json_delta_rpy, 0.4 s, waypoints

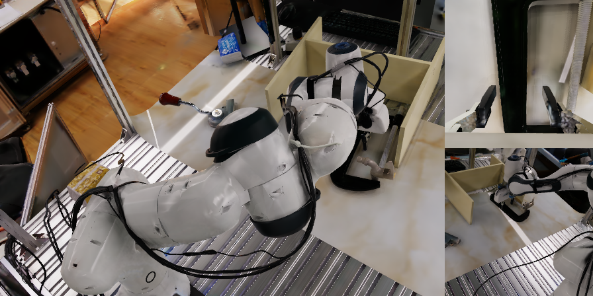R 639 -159 40, 0 -9 -100, 17 -98 9, 66. Camera -80 -531 992, 40 54 -74, 63 -75 -20

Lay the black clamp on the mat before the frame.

{"arm": {"position": {"x": 6.0, "y": 5.4, "z": -15.3}, "rotation": {"roll": 2.1, "pitch": -0.4, "yaw": 1.0}}}
